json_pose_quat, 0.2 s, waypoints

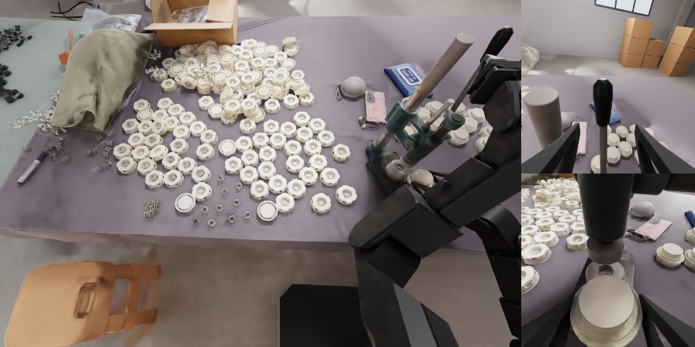R 482 -90 96, 79 51 -34, 55 -83 1, 63. L 582 -75 408, 96 -27 -12, -25 -96 14, 55. Camera 191 357 699, 44 5 -90, 5 -100 -3
{"right": {"position": [0.482, -0.090, 0.096], "rotation": [0.160, -0.784, -0.239, -0.550], "gripper": 0.063}, "left": {"position": [0.582, -0.075, 0.408], "rotation": [0.138, 0.745, -0.050, 0.650], "gripper": 0.055}}

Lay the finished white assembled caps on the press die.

{"right": {"position": [0.483, -0.089, 0.096], "rotation": [0.166, -0.783, -0.239, -0.550], "gripper": 0.023}, "left": {"position": [0.587, -0.070, 0.406], "rotation": [0.134, 0.750, -0.043, 0.646]}}
